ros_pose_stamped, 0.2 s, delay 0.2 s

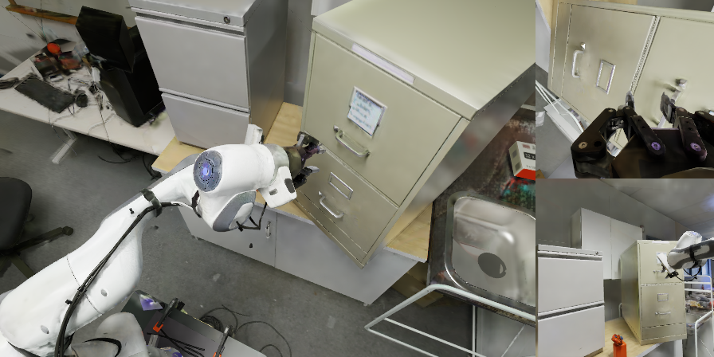R 587 -252 510, 74 -37 -56, 61 1 80, 38. Camera 98 -350 1105, 52 25 -81, 43 -90 -1
pose: {position: {x: 0.5874, y: -0.2515, z: 0.5095}, orientation: {x: 0.676, y: 0.568, z: 0.189, w: 0.430}}
gripper: {position: 0.0376}

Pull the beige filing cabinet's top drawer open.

pose: {position: {x: 0.5734, y: -0.2847, z: 0.5746}, orientation: {x: 0.720, y: 0.461, z: 0.276, w: 0.439}}
gripper: {position: 0.0380}
